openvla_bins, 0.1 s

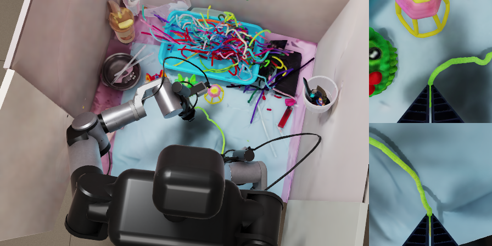R 114 169 1672, -22 1 98, 60 79 12, 5. L 22 -50 1710, 33 9 94, 53 81 -26, 5. Camera 1706, 0 -15 -99

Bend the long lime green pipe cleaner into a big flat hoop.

125 127 127 125 125 142 0 127 128 128 124 127 124 0
